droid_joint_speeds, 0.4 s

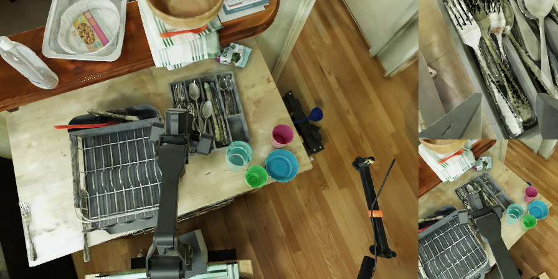R joints -21 88 77 -47 1 12, 361 -142 186, 48 -21 -85, -52 -85 -9, 28. Camera 62 -118 1086, 27 -10 -96, -33 -94 0

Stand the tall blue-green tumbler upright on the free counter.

[-0.69, -0.31, -0.43, 0.24, -0.03, -0.42, 0.68]
